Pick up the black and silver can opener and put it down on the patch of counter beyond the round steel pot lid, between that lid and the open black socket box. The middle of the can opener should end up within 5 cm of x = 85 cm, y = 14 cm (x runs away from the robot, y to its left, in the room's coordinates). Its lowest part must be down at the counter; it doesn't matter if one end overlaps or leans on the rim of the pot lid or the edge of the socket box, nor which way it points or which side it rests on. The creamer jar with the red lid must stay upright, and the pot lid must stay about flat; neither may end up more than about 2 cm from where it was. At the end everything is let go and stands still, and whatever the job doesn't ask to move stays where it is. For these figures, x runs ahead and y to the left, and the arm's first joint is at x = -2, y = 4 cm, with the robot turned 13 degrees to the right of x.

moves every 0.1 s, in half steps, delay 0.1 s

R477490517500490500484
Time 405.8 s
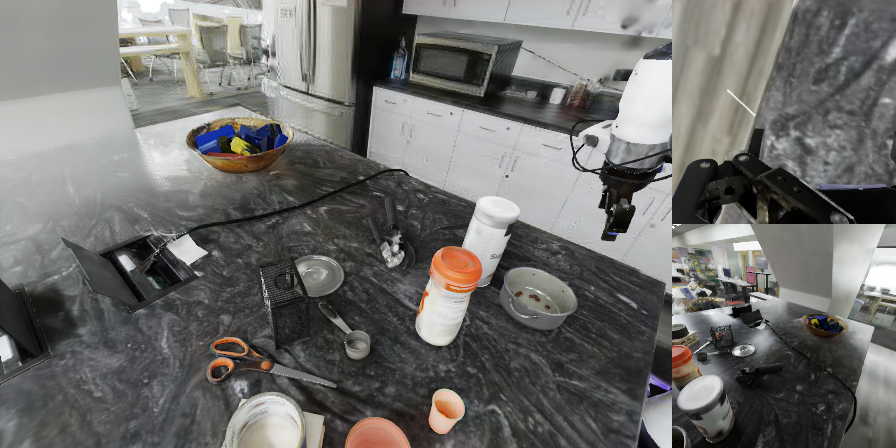C536 R645596390528595512460523412091e693500289

R456480536498480502484
R435468553498470502486
R444472549498476500500
R438472551496472500500
R431474554494464502500
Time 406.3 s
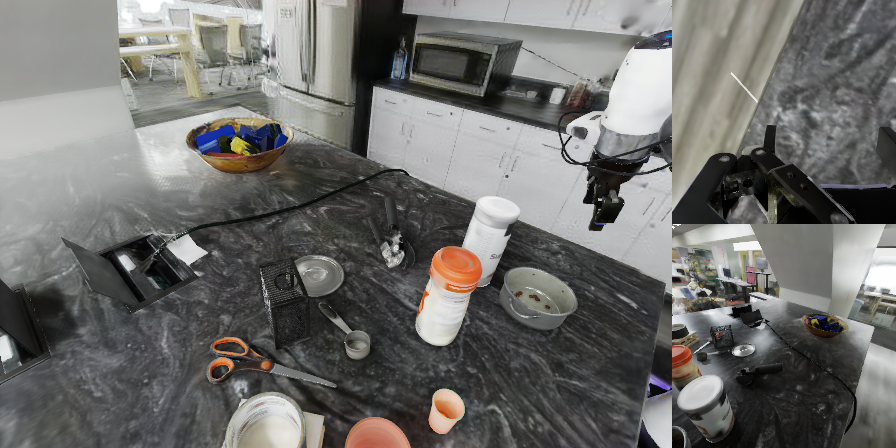C536 R638593396526595516471524407075e691498294

R434476549494466502500
R426476550492460502500
R418478552492456504500
R434484541492464504500
R430484542492460504500
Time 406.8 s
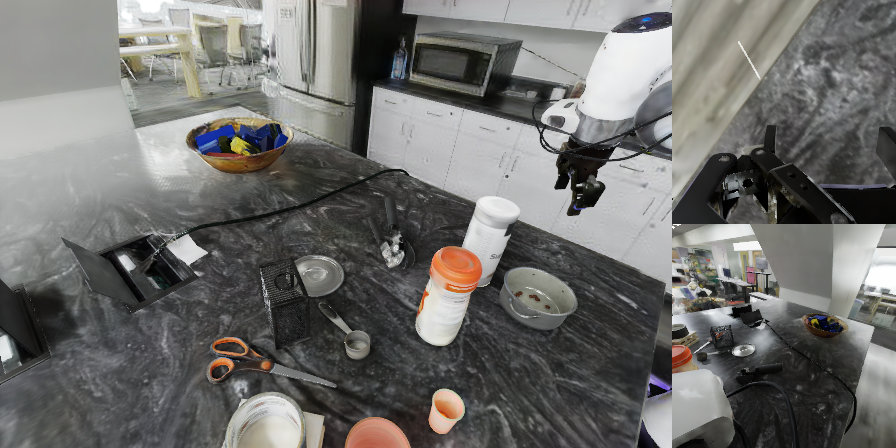C536 R625589403521595521494523403075e687494302

R424484542492456502500
R414484542492448502500
R408486543492446502500
R406490539492444502500
R406492539492444502500
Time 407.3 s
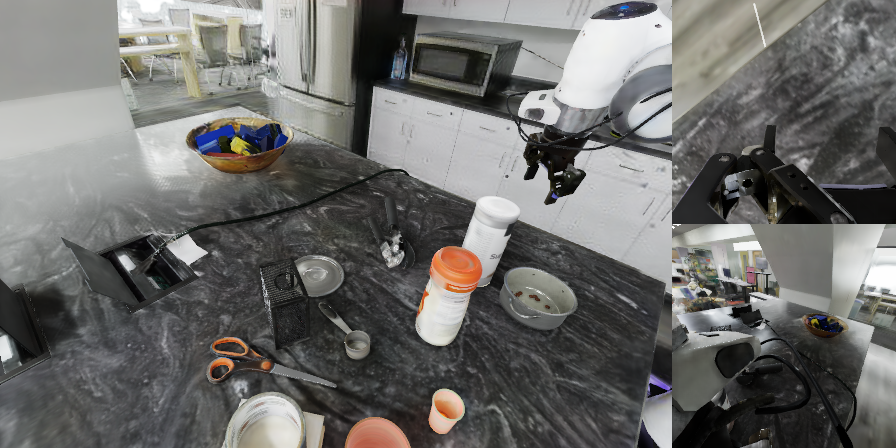C536 R612587409514596524524520405075e682492309

R408494535492444502500
R408494533492442502500
R407496529492442500500
R407496527492442500500
R407498523492444500500
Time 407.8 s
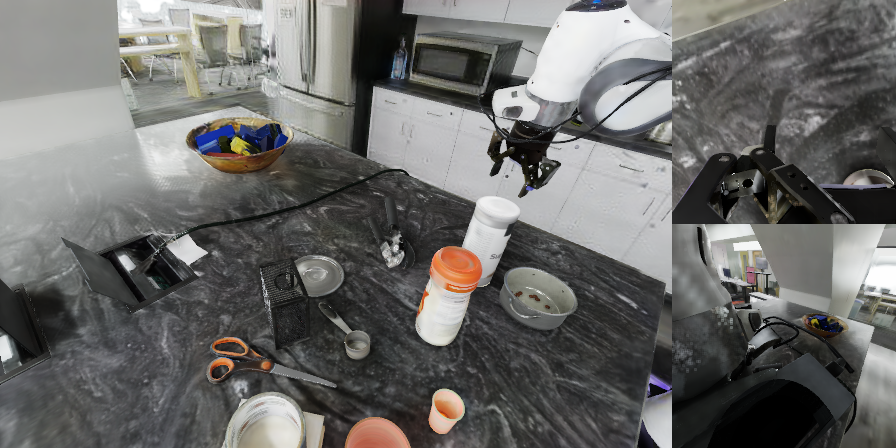C536 R596587413505597524556517419075e675491317

R407500521492444500500
R405502519494442500500
R405504517494442500500
R403504513494442498500
R402506509494444498500
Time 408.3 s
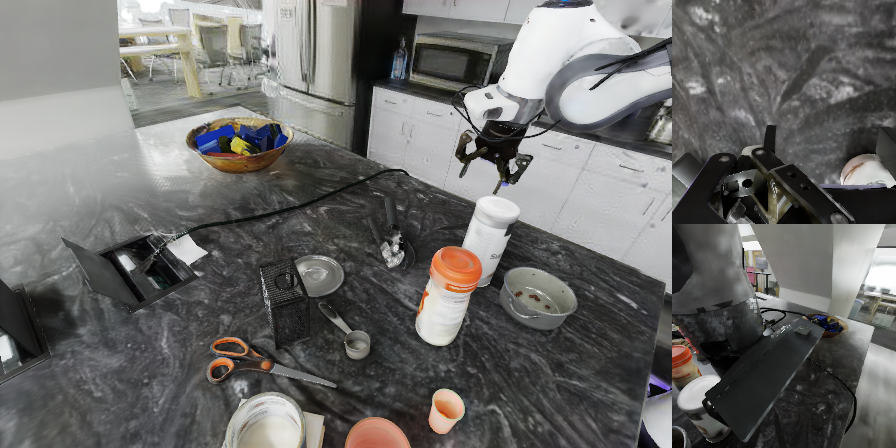C536 R580588414498598520581513443075e666490322

R400508505496444498500
R398510501496442498500
R396512495496444498500
R395512491496444498500
R420508498498458500500
